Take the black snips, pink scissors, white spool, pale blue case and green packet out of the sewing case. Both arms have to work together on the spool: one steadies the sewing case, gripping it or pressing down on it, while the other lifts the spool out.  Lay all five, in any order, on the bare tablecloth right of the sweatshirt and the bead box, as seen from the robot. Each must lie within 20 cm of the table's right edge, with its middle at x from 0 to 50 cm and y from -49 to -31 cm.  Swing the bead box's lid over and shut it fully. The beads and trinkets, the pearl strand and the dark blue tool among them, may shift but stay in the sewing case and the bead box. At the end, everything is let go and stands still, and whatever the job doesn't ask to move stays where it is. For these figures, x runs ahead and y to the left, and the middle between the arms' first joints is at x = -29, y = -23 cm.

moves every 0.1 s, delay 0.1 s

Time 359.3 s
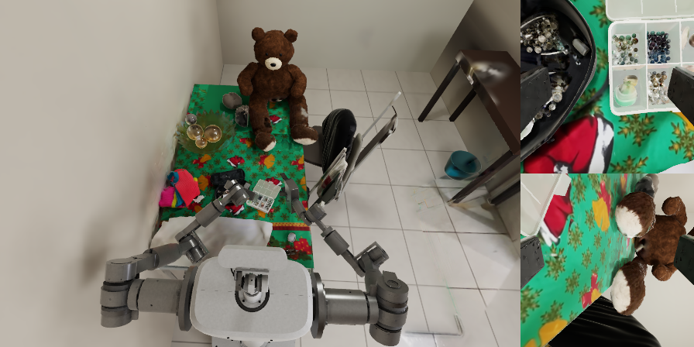C555 R535825461473534590489406532094e616804337 L487834443518591537589501454084e421790362

R501502500 L500506500500500500494e488497507
R501502500500501501500 L500505500500500500494e485495509
R501502500 L499505501500500500494
R502503499 L500506500500500500494
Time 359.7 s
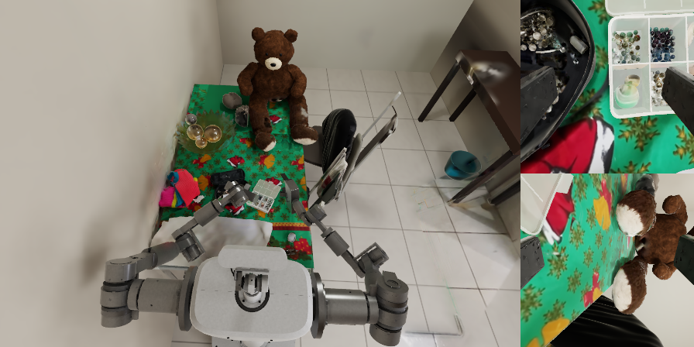C555 R536825461473534590489406532094e616804337 L487836443518591537589501454075e418789364

R501502500 L500504500500500500494
R501501500 L500503500500500500494e490495507
R501501500 L500503500500500500494e489494508
R501502500 L498504501500500501494
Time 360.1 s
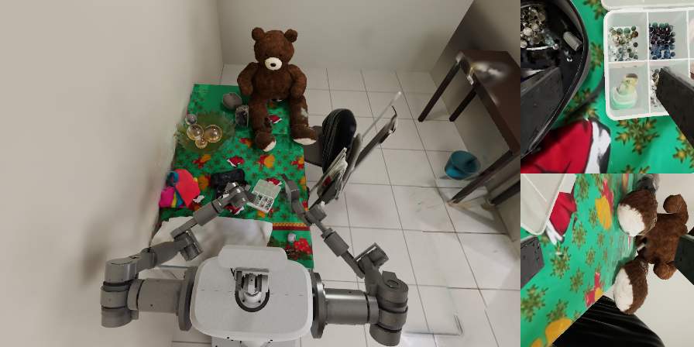C555 R536826461473534590490406532094e616805336 L488838442518591536589501454067e416789365

L500504500500500500494
L501503500500500500494
L500501501500500500494
R501501500500501500500 L500502500500500500494e495497503
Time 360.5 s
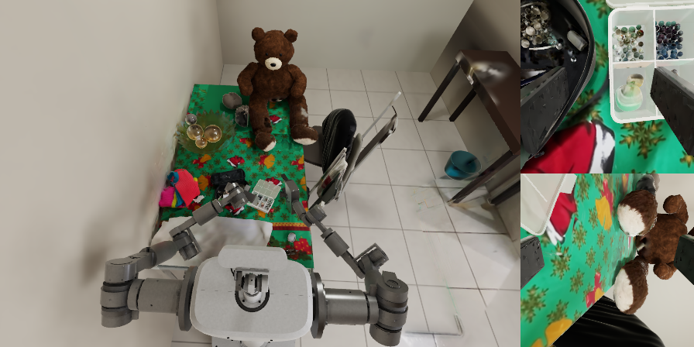C555 R536826461473534590490406532094e616805336 L487839443517591537589501454058e415788366

L500502500500500500494e495498503
R500501499 L499502500500500500494
R500501500 L500502500500500500494
R501502500 L500503500500500500494
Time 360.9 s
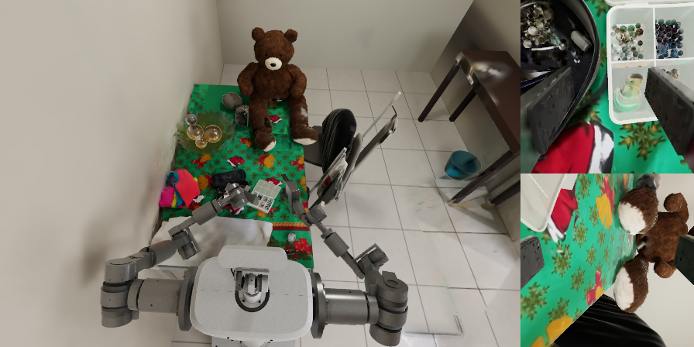C555 R537827461474534590490406532094e616805336 L487840443518591537589501454050e414788366

L500503500500500500494
L500502499500500500494
L500502499500500500494
R500501500 L500503500500500500494
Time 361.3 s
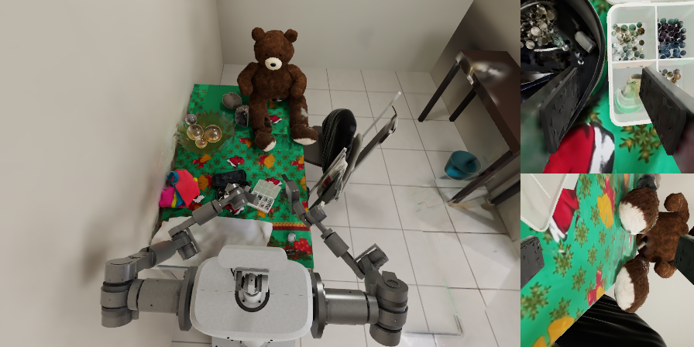C555 R537827461474534590490406532094e616805335 L487841443518591537589501454042e414788366

L500503500500500500494
R501501500 L500502500500500500494
L500502500500500500494
L500501499500500500494
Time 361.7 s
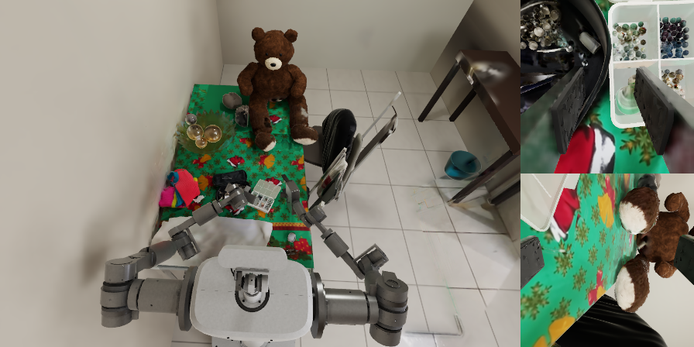C555 R537827461474534590490406532094e616805335 L487841443518591537589502454034e414788366

L501501499499500500494
L501501499499500500494
L500501499500500500494
L500501499500500500494
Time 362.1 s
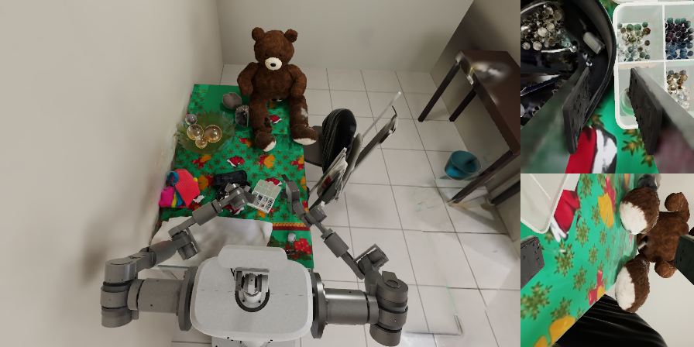C555 R537828461474534590490406532094e616805335 L487841443517591537589502454026e414788366

L500501499500500500494
L500501499500500500494
L500501499499500500494
L501501499499500500494
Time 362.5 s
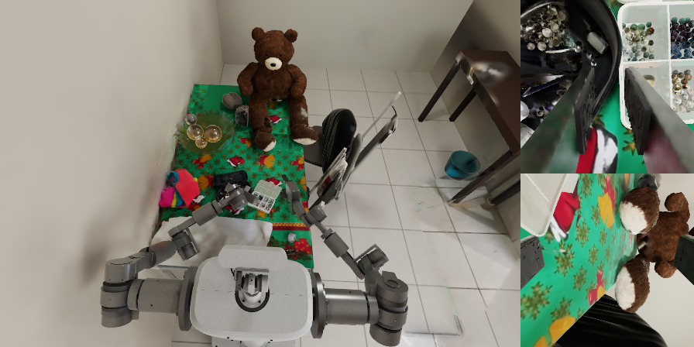C555 R537828461474534590490406532094e616805335 L487841443517591537589502454018e413788366

L501501499500500500494
L500501499500500500494
L500501499500500500495
L500501499499500500495
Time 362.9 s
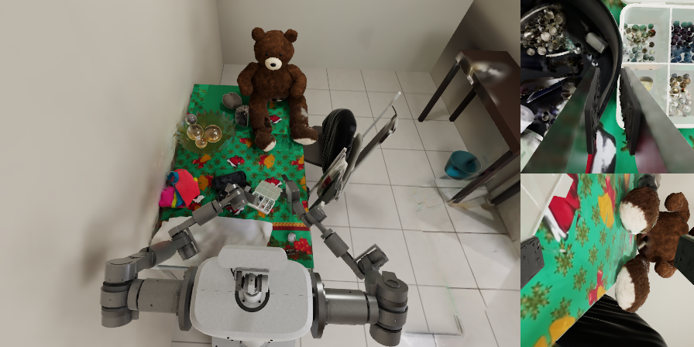C555 R537828461474534590490406532094e616805335 L488841443518591537589502454012e414788366

L500501499499500500495
L500501499500500500495
L500501499500500500495
L500501499500500500495
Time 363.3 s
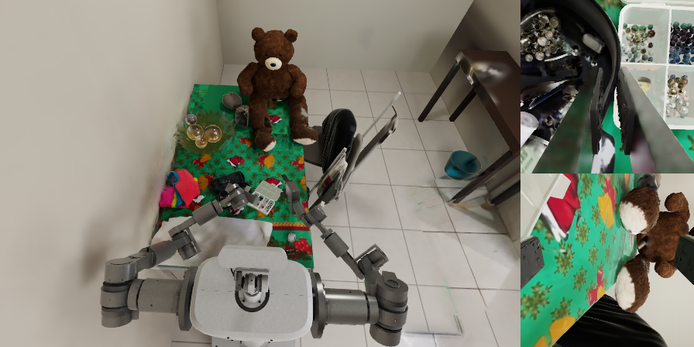C555 R537828461474534590490406532094e616805335 L488841443518591537588502453008e414788366

L500500500500499500507
hold
hold
hold
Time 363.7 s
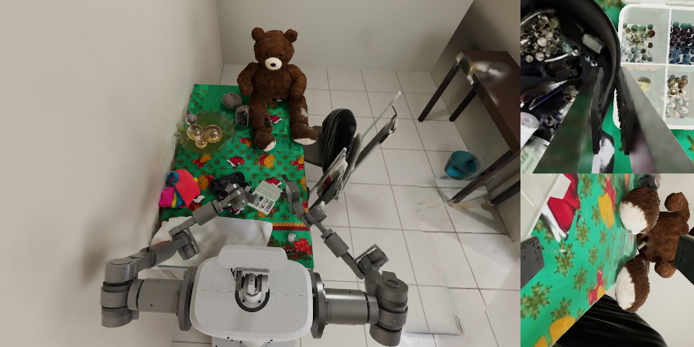C555 R537828461474534590490406532094e616805335 L488841443518591537589502454008e414788366

hold
L500501499500500499514
L500501499500500499513
hold
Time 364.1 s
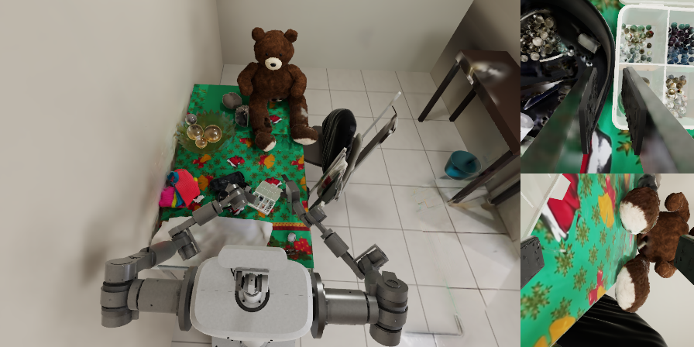C555 R537828461474534590490406532094e616805335 L489841443519591537589501454021e414788366

hold
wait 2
L499496500
L499492500
L499488501
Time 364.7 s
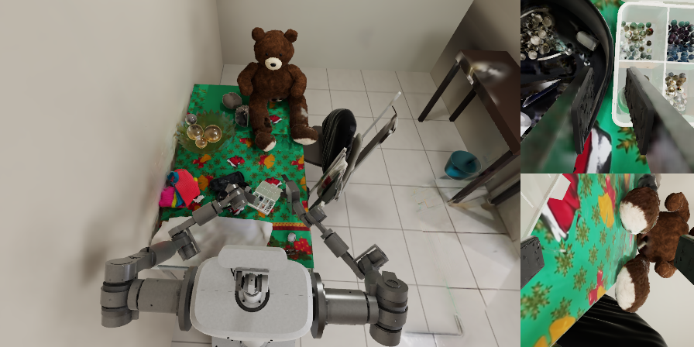C555 R537828461474534590490406532094e616805335 L488841442518591536589501454021e414788366

L500486501
L500491501
L498493499499504501500
L496490497497508503500
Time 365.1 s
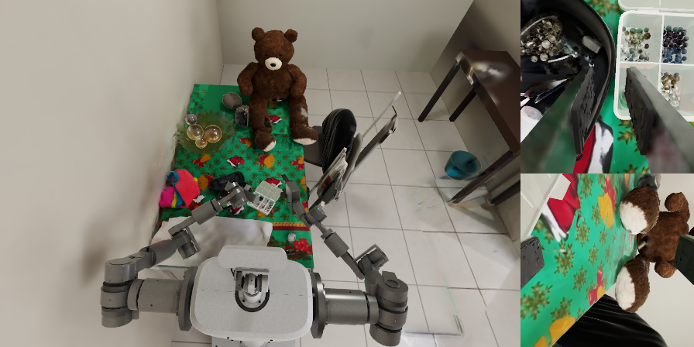C555 R537828461474534590490406532094e616805335 L487838442518592536588501453021e413787367

L494491497497510503500
L494495496497510502500
L493498495497509502500
L494498496497508502500
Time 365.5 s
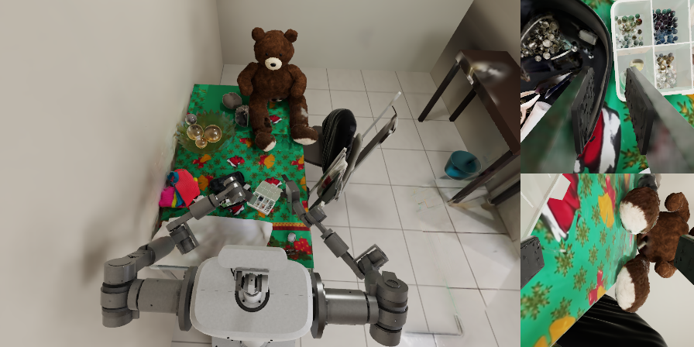C555 R537828461474534590490406532094e616805335 L486835440519594529580502440021e411783371

L494499497498507502500
L495499497498506502500
L495500497498505502500
L496499497499505501500
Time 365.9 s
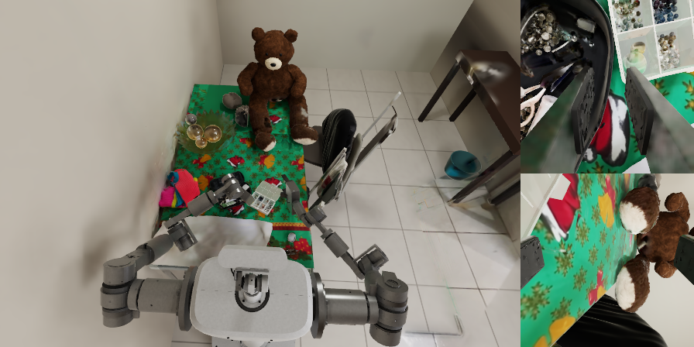C555 R537828461474534590490406532094e616805335 L483835438518596523574502433021e410781373

L496500497499504501500
L496500498499504501500
L497499499499504501500
L497500499499503501500
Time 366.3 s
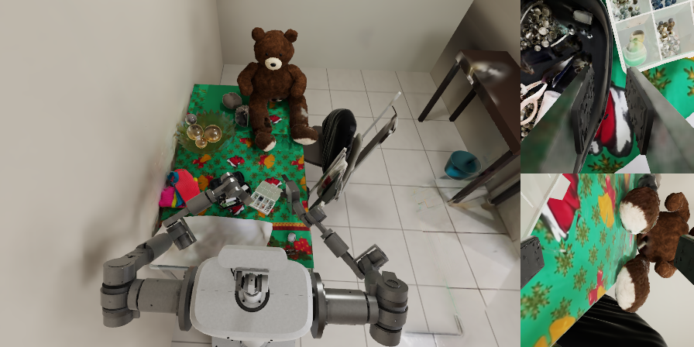C555 R537828461474534590490406532094e616805335 L482835437518596520570502428021e408780374

hold
L499500499499502500500
L498500498499503501500
L498500499499503501500
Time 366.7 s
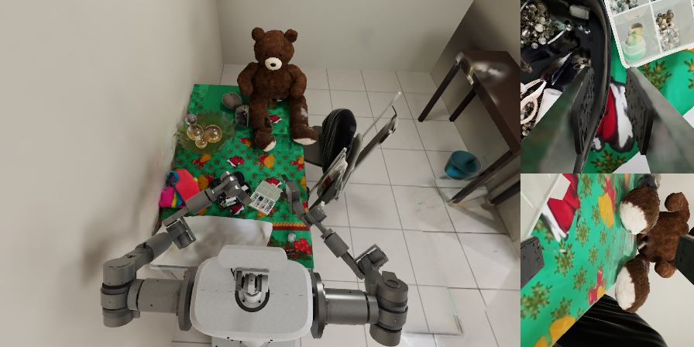C555 R537828461474534590490406532094e616805335 L481835436518597518567502426021e408779374

L498500499499503501500
L498500499500503501500
L498500499500503500500
L498500499499503500500
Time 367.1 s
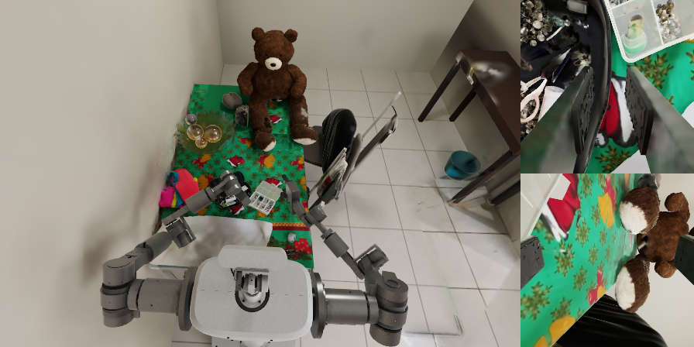C555 R537828461474534590490406532094e616805335 L480835436517597516564502423021e408778375

L498500499499503501500
L498500500499503501500
L498500499499503501500
L498500499499503501500
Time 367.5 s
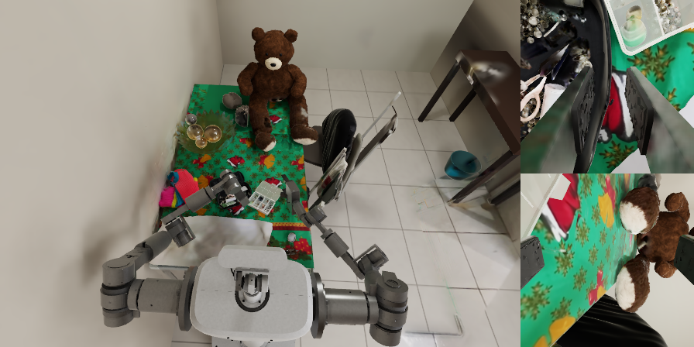C555 R537828461474534590490406532094e616805335 L479836435516598514560501420021e407777376

hold
hold
hold
hold
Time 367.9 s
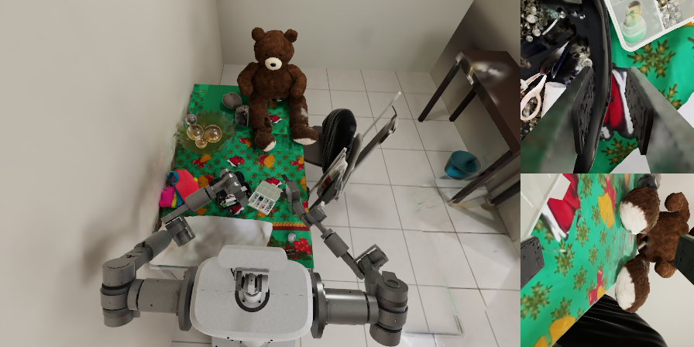C555 R537828461474534590490406532094e616805335 L479836435516598513559501419021e407776376

hold
L500504500
L500508501500499500500
L501510501500497500500
L501511501500497500500
L501507500
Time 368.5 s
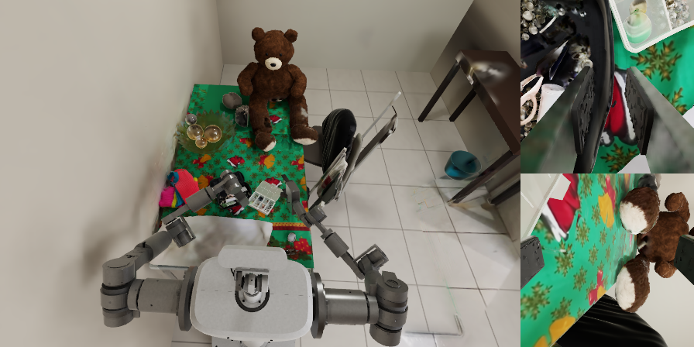C555 R537828461474534590490406532094e616805335 L479839435515598513560501420021e408777376

L500507500
L501509501500498500500
L501506501
L500503500
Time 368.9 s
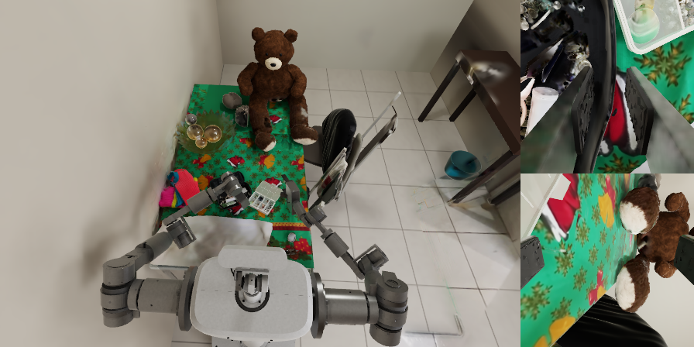C555 R537828461474534590490406532094e616805335 L479842436515598513562501422021e408778375

L500503500
L500502500500500500495
L500501500500500500495
L500500500500500500494
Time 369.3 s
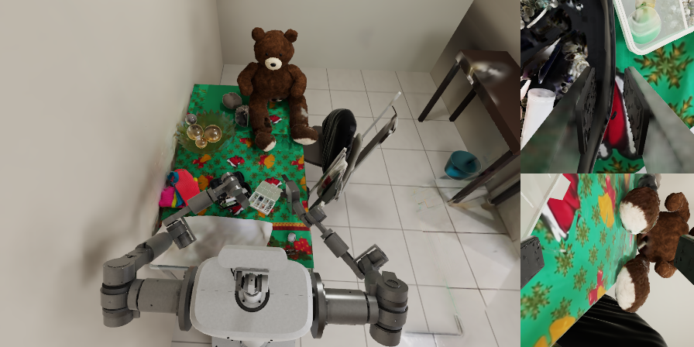C555 R537828461474534590490406532094e616805335 L479843436515598513562501422018e409778375

L500500500500500500494
L500500500500500500494
L500500500500500500495
L500500500500500500495
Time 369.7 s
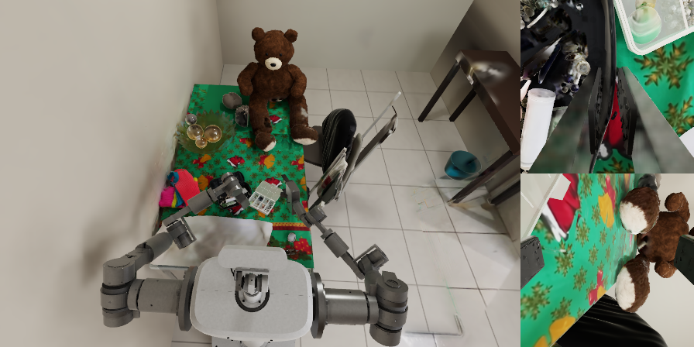C555 R537828461474534590490406532094e616805335 L479843436515598514562501422009e409778374

L500500500500500500495
L500500500500500500495
L500500500500500500495
L500500500500500500495
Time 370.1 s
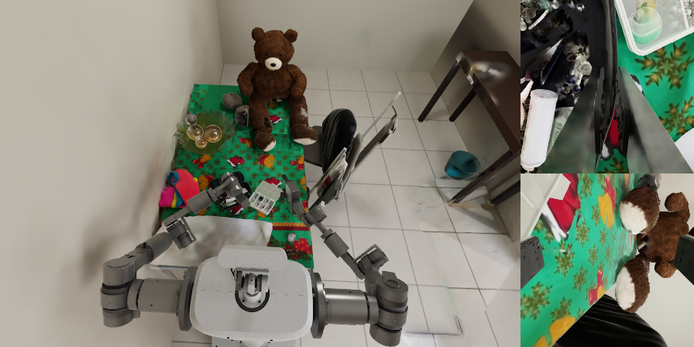C555 R537828461474534590490406532094e616805335 L479843436515598514562501422006e408778375

L499500501500501500507
L498500502500502500500
L496500503500503500500
L494500503500504500500
L495500503500503500500
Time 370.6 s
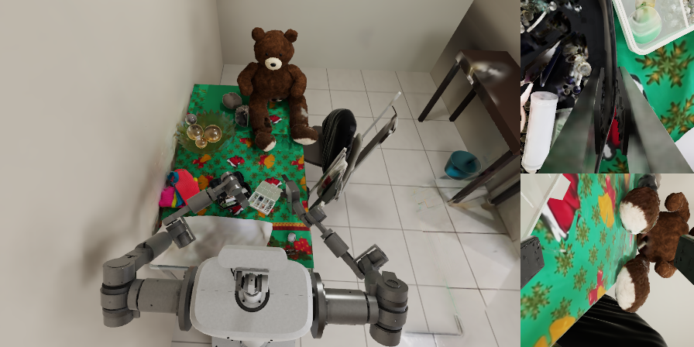C555 R537828461474534590490406532094e616805335 L478843436516598513559501419006e408778375

L495500503500503500500
L495500503500503500500
L495500503500503500500
L496500503501503500500
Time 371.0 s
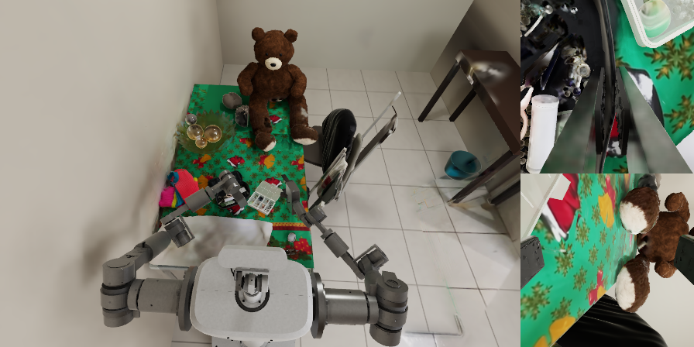C555 R537828461474534590490406532094e616805335 L477843437516598512556501417006e406777376

L497500502
L497500501500502500500
L497500502
L497500502500502500500
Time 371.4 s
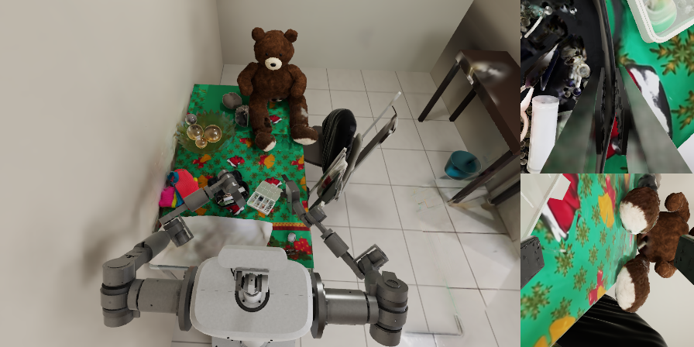C555 R537828461474534590490406532094e616805335 L476843438517598512554501416006e405777376

L497500502
L497500502500502500500
L497500502
L497500502500502500500
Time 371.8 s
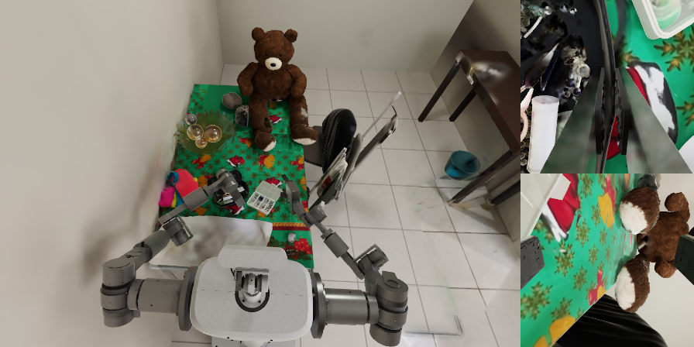C555 R537828461474534590490406532094e616805335 L475843439517598511552501415006e405776376

L498500501
L498500502500502501500
L498500502
L497500502501502500500e501503498
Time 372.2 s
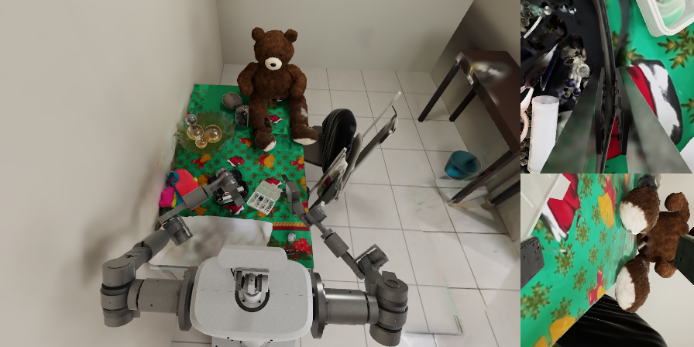C555 R537828461474534590490406532094e616805335 L474843439517598511551501414006e404776377

L497500501e500503498
L497501501500502500500
L498500502
L498500501
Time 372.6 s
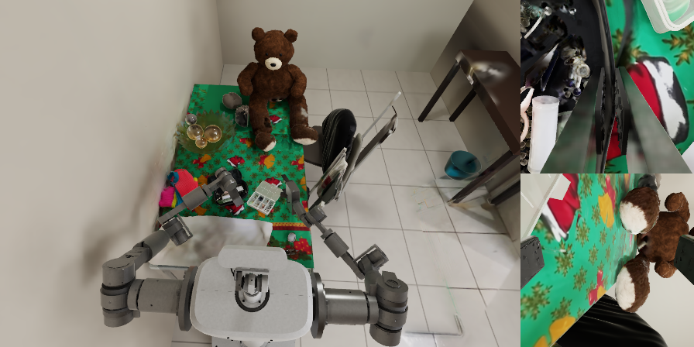C555 R537828461474534590490406532094e616805335 L473843440518598511549501413006e404776377

hold
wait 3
L500500500500503500500
L501500500500505500500
L501500500500505500500
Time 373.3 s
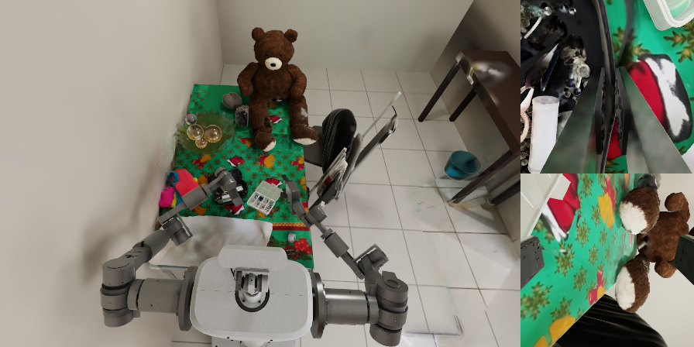C555 R537828461474534590490406532094e616805335 L473843440518598511546501411006e404776377

L502499500500505500500
L502499500500503500514
L501500500500502500511
hold
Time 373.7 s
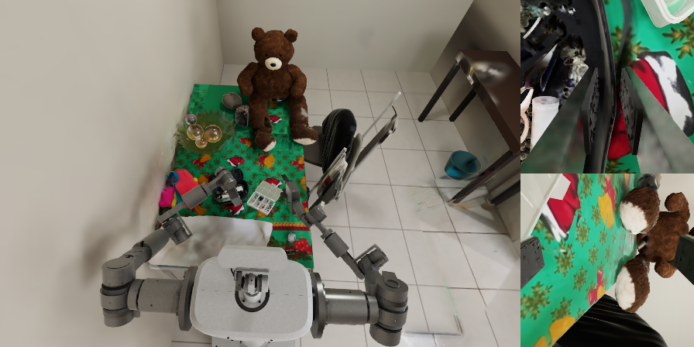C555 R537828461474534590490406532094e616805335 L473843440518598510542501409016e404775377

hold
hold
hold
hold
L500496500
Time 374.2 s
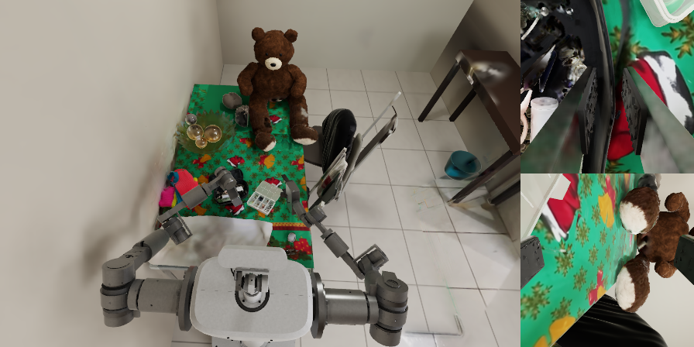C555 R537828461474534590490406532094e616805335 L473843440518598509542501409017e404775377

L500492500
L499489500
L500487500
L502489501501496499500
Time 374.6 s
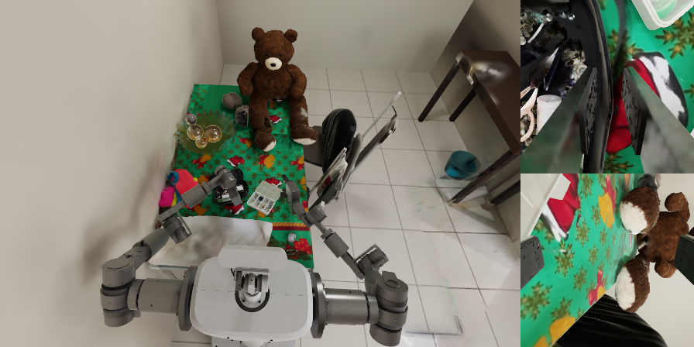C555 R537828461474534590490406532094e616805335 L473839440518598509541501409017e404774378

L504491501502492498500
L507494500503489497500
L510497500503487497500
L509499500502490497500
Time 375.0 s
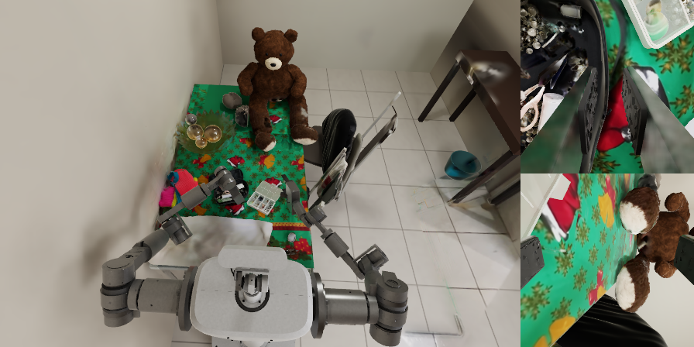C555 R537828461474534590490406532094e616805335 L475836440520597515553502415017e404776377

L509499500502492497500
L509499501502492498500
L510500500502492498500
L509500500502493498500
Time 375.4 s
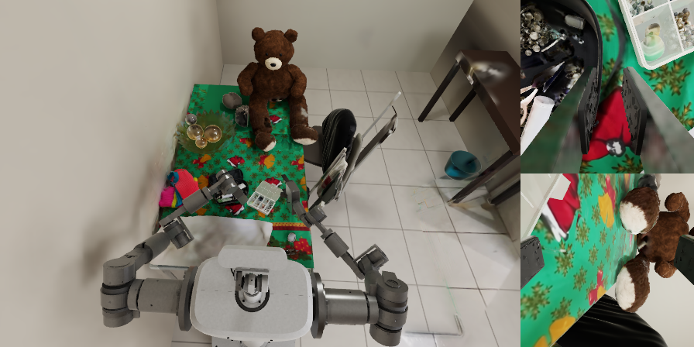C555 R537828461474534590490406532094e616805335 L479835440521596520564502423017e405779374

L506500500502496499500
L505500500502496499500
L505500500501494499500
L506501500501495499500
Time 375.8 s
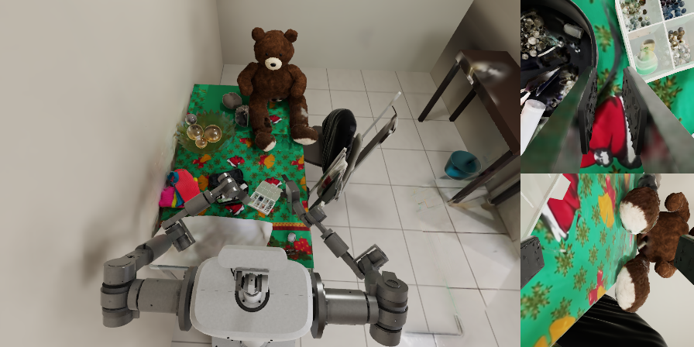C555 R537828461474534590490406532094e616805335 L482835441521594525571503430017e407782372

L506500501501496498500
L504501500501496498500
L504500500501496499500
L504500500501496500500
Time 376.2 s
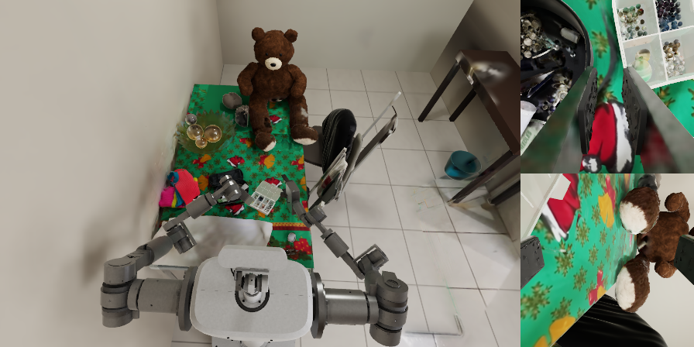C555 R537828461474534590490406532094e616805335 L484835441522594528575502434017e409784370

L503500500501497500500
L502501500501498499500
L502501500501497499500
L502501500500497499500
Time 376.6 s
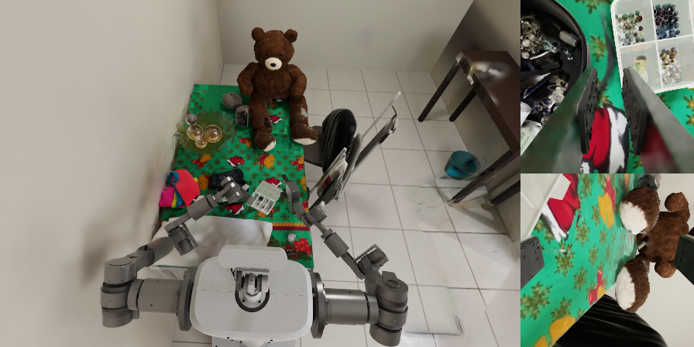C555 R537828461474534590490406532094e616805335 L485835441521593530578502437017e410785369

L503501500500497499500
L503501500501497499500
L502501500501497499500e498500500
L502500500e499499501
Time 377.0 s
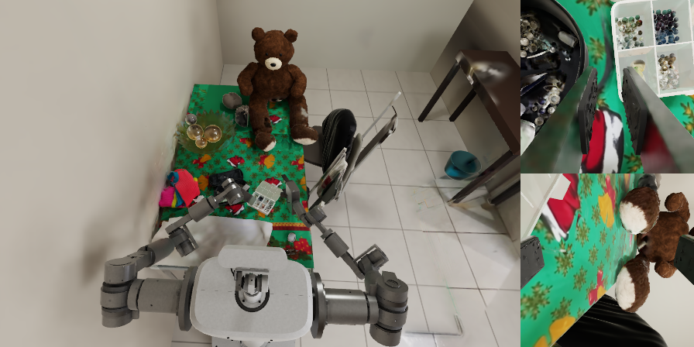C555 R537828461474534590490406532094e616805335 L486836440521593531581502441017e411786368

L502500500501498500500
L502501500501497500500
L502501500501497499500
L502500500501497499500
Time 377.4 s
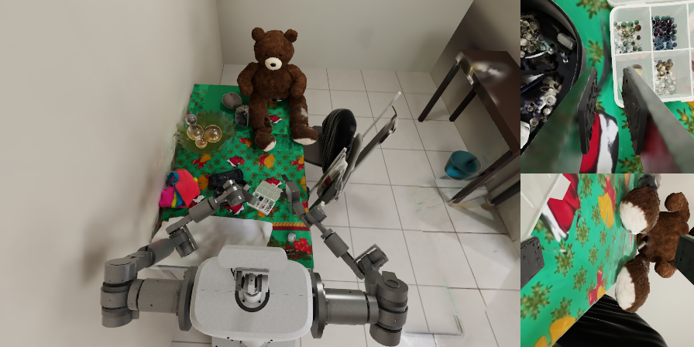C555 R537828461474534590490406532094e616805335 L487836441521592533583502444017e411786368

L502501500500497499500
hold
hold
hold
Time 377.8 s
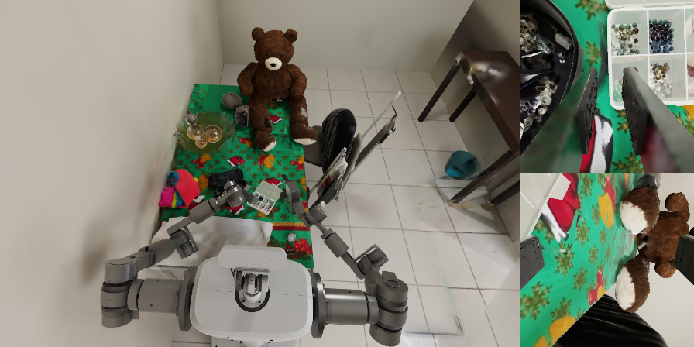C555 R537828461474534590490406532094e616805335 L488836441521592534584501446017e412787367

hold
R501500497 L500503500
R501500496 L500505500
R501501497 L500504500
R501501497 L500504500
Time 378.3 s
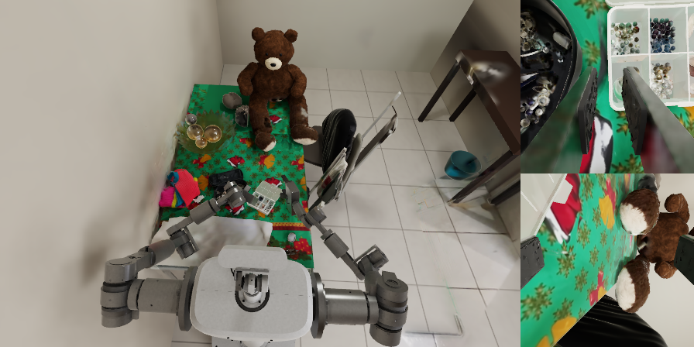C555 R537828460474534590490406532094e616806335 L488837441521592534584501446017e412787367

R501500496 L500505500
R502500496 L500505500
R502500497500499500500 L500504500
R501500497 L500504500
